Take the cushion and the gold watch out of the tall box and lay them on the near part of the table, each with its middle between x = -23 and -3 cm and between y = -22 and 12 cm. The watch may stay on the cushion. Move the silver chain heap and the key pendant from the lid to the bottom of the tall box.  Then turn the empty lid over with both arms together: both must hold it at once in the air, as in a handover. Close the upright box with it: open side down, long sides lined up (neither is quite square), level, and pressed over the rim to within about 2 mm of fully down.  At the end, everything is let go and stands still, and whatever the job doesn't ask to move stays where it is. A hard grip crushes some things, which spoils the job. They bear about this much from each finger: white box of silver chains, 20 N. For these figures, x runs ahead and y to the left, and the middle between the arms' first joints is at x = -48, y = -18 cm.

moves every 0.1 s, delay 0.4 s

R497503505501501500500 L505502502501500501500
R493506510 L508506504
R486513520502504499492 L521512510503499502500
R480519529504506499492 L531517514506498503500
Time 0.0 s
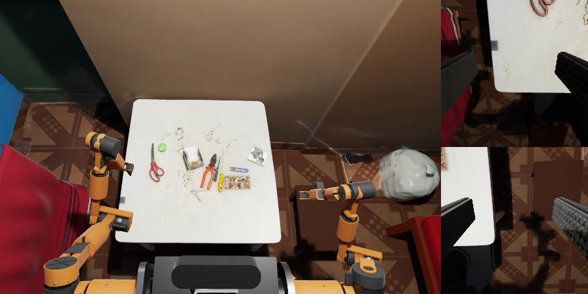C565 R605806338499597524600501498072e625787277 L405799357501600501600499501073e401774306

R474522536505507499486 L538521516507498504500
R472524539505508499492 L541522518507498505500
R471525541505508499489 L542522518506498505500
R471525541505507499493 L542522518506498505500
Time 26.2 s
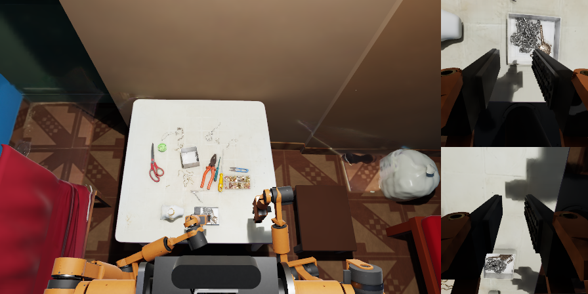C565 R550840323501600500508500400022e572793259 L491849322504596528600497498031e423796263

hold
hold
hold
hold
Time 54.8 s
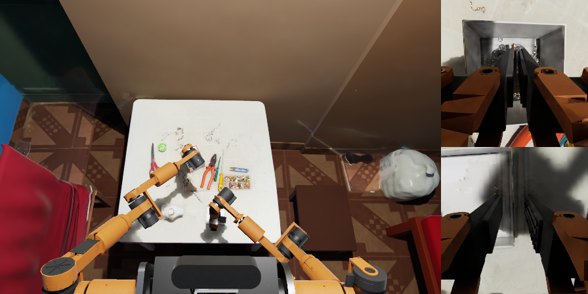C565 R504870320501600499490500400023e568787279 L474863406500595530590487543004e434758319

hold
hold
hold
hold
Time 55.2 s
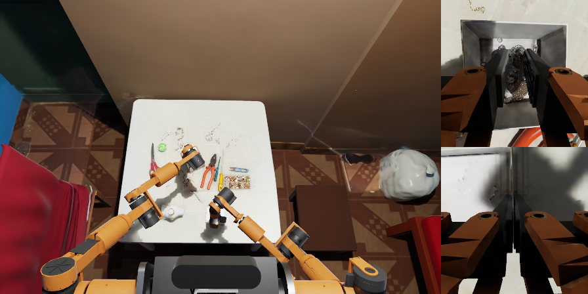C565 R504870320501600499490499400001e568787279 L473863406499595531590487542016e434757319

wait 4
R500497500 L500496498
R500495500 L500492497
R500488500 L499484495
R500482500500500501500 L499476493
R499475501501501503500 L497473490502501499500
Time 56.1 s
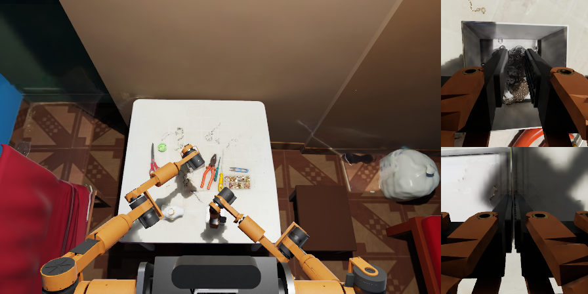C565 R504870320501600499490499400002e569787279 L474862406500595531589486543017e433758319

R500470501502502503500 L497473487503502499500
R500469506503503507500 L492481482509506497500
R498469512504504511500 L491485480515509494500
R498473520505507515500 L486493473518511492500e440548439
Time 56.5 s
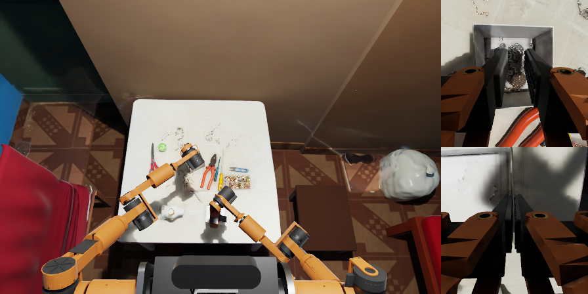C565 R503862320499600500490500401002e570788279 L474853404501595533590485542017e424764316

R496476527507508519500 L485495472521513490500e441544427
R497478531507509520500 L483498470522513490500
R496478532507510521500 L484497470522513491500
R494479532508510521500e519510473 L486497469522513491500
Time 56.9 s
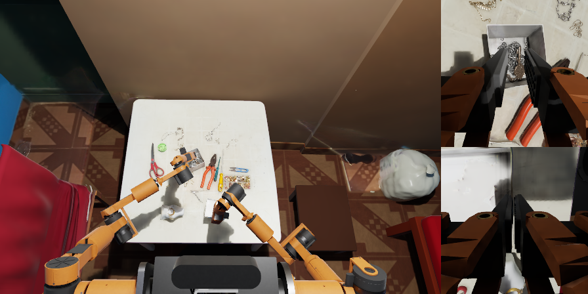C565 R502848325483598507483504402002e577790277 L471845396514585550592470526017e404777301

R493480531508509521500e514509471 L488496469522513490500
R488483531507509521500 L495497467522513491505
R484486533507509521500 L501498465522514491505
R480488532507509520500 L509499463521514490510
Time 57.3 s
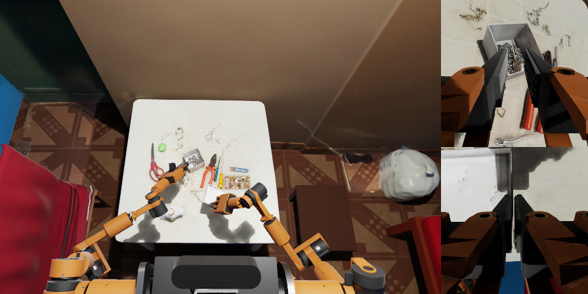C565 R499839339456587522468507406002e587794270 L465842385537561571588453495017e384789271

R478489532507509520500 L513497463522513490508
R479490530507508519500 L515496464522512489511
R481489528506508518500 L515496466521512488507e523504505
R486492520504506512500e490500495 L514494475517511490508e510503521
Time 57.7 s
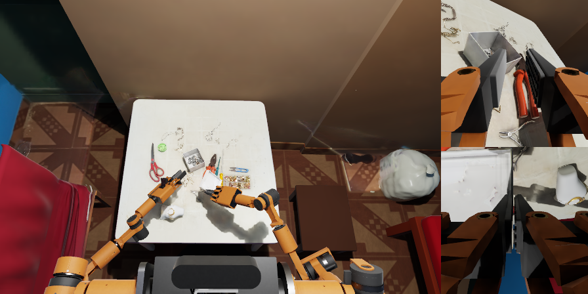C565 R492832353436567538454505412002e590796261 L465839372558528576576449460022e385794244

R491495512502503507500e491499498 L513494484514508492505
R495498505501501504500 L516494497509505496500
R499500502 L517495507504502498500
L515495511
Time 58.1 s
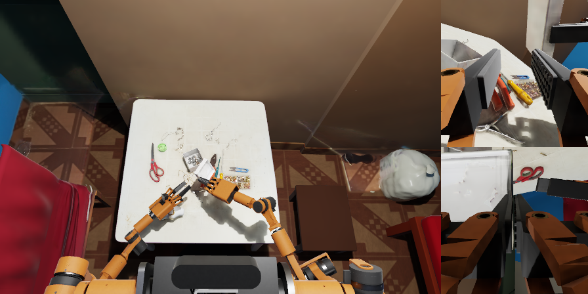C565 R484829364427546550444501417002e589796258 L472838357574496568559455433032e399796239

L515497512
L510498509
L506498506
L503500502
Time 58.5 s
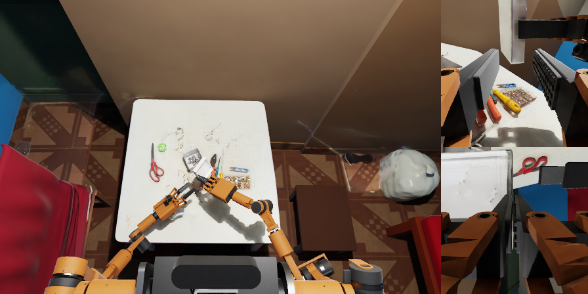C565 R483828365426543551443499418002e587796257 L478836358576487564555460427035e403797247

hold
hold
hold
L503499502
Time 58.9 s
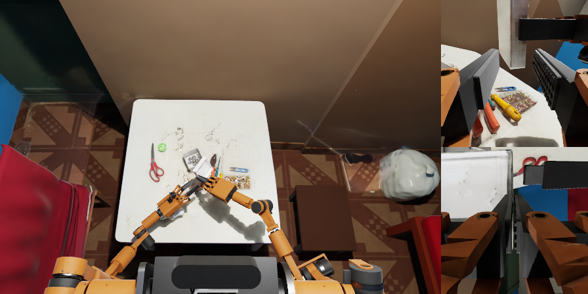C565 R483828365426543551443499418002e587796257 L481836361576487564555460427035e405797249

L506499504
L509499507501500501500
L512498508502500502500
L509498507
L506499505
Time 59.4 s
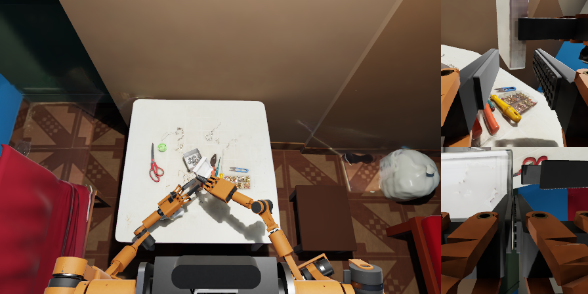C565 R483828365426543551443499418002e587796257 L483835362576487564555460427035e406797250

L503499502
hold
L500500500500500500482
L500500500500500500482
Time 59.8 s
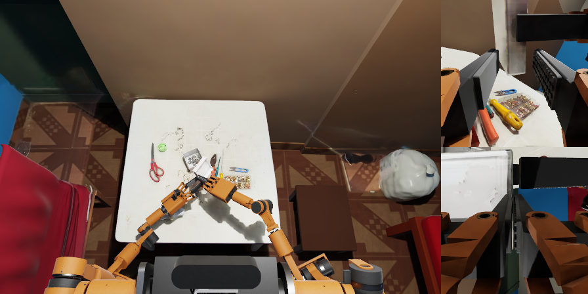C565 R483828365426543551443499418002e587796257 L486835364576487564555462426035e408797252

L500500500500500500487
hold
hold
hold
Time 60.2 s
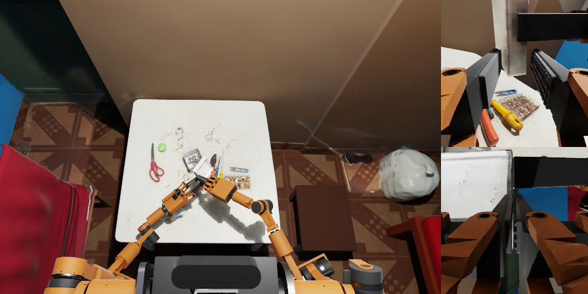C565 R483828365426543551443499418002e587796257 L486835365576487564555462426021e409797253

L500500500500500500506
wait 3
R500500500500500500515
R500500500500500500515
R500500500500500500511
hold
hold
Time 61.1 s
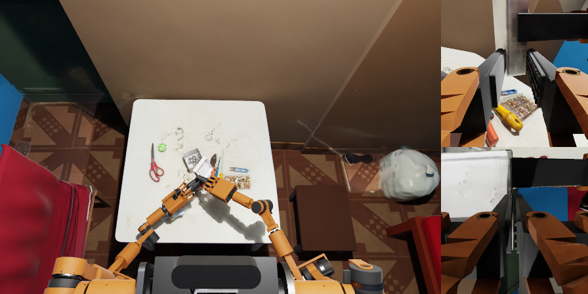C565 R483828365426543551443499418003e587796257 L486835365576487564555462426021e409797253

hold
hold
R503498498
R506497496
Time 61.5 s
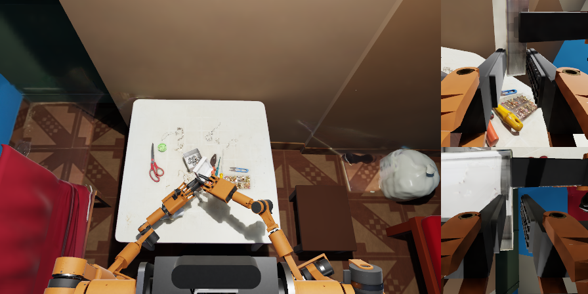C565 R483828365426543551443499418015e587796257 L486835365576487564555462426021e409797253

R514493490
R520489486
R527488482500501500510 L499501502503501503500
R531486479500501500510 L498500505505502506500
R524495487499503499516 L495500510511504512500
R515504496499505499511 L493500514517505518500
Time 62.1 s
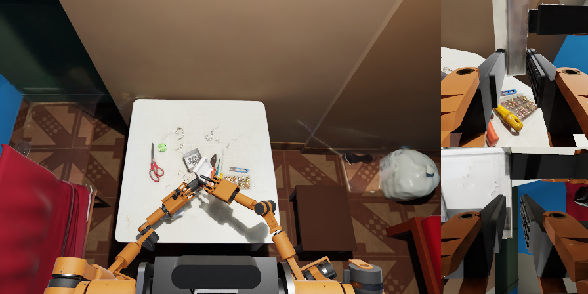C565 R487824363425543551443499418015e590797254 L486835365576487564555462426021e408797253

R502516508498508499515 L491498518521506521500
R493525517498510498510e465498491 L490499518522507522500
R488527520498511498514e459496494 L489500520522507522500
R487528520498511499509 L490500520523507523500
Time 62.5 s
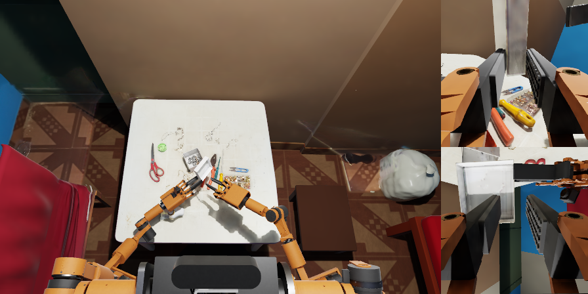C565 R498821357428544554440499420031e593797246 L485835368581491558556484419021e404796259

R486528520499511499514 L490499520523507523500
R487528521498511499510 L489499519522507523500
R487527521498511499514 L489500520522507523500
R487527521498511498510 L489502520522507523500
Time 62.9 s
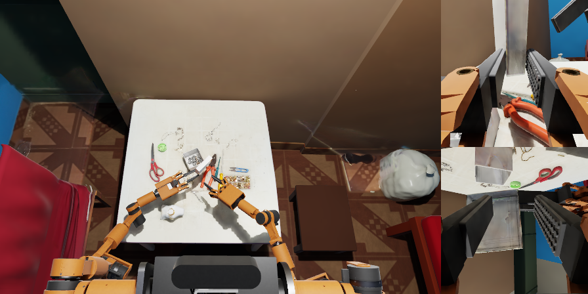C565 R494833365439547563428499431046e581796243 L481836376588503548545531416020e397792270

R487526519498511498513 L488504522522507523500
R487523519499510499509 L488505523523507523500e485485522
R490517514499507500509e479489516 L488506524523507523500e487486521
R494509509500504500505 L487507523521507522500
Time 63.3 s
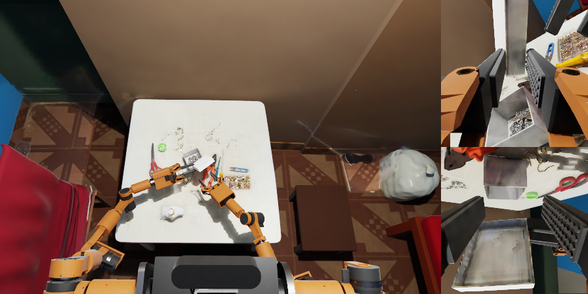C565 R490846374451551571417499444060e566792246 L477837383589519542519568429020e390788280

R498503505 L487507524522507523500
R499500501 L487507524523507523500
L488507522520506521500
L489507520518505519500
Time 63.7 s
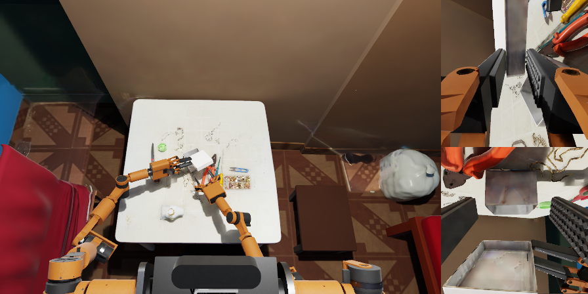C565 R486854380460552576411499454070e556788251 L472840393584535542484589457020e385783288

L493504514513504513500
L496503509508503508500
L498501504504501504500
hold
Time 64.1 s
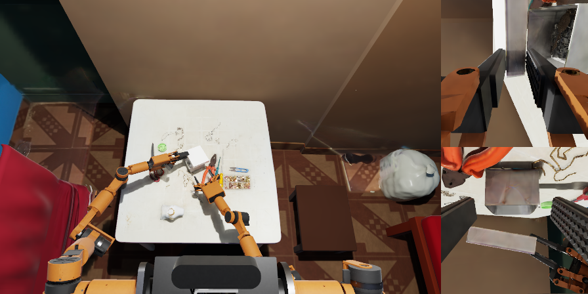C565 R486854380460552576411499454070e555787252 L466843402574547547453587488020e383779292

hold
hold
hold
L501504499500501499500
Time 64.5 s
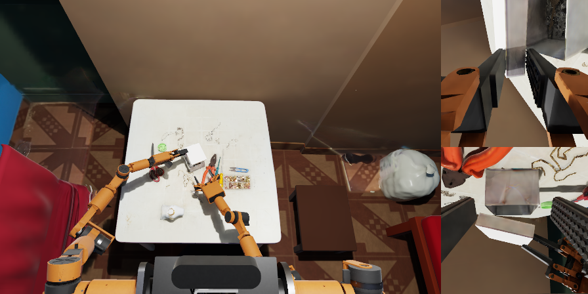C565 R486854380460552576411499454070e555787252 L465843405572549549446584495020e383779294

L502507498500502499500
L502511497499503499500
L502515497499503499500
L500511498
L498508498500501498500
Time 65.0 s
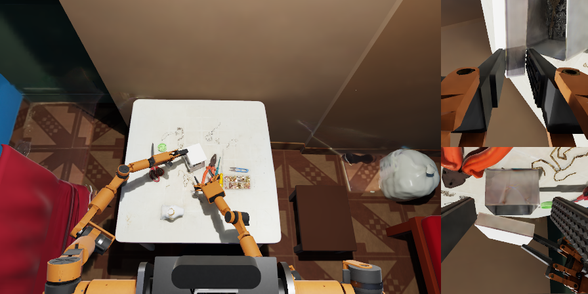C565 R486854380460552576411499454070e555787252 L466844404573548548446584497020e384779294

L494505498502501496500
L495501498502501495500
L496501499503501494500
L497502500505502492500
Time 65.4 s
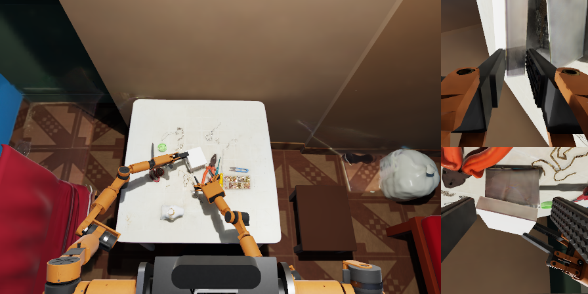C565 R486854380460552576411499454070e555787252 L466850403575548545447585498020e389779295

L498501499506502493500
L499499500507501495500
L499500500507501498500
L500499501505500499500
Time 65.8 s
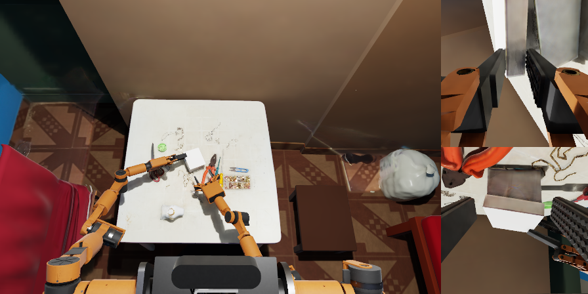C565 R486854380460552576411499454070e555787252 L463852402580538545455589505020e394778298

hold
hold
hold
hold
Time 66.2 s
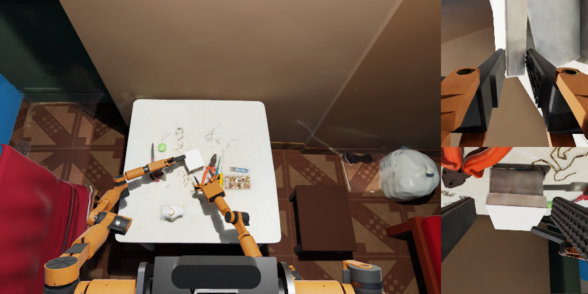C565 R486854380460552576411499454070e555787252 L463852401582531547458590515020e399774305

hold
R500502500500500500493 L500499500500500500514
R499504501500500500493
R499506502500500500477 L499499500500500500506e499500500
R498506502500500500482 L498499499e497503496
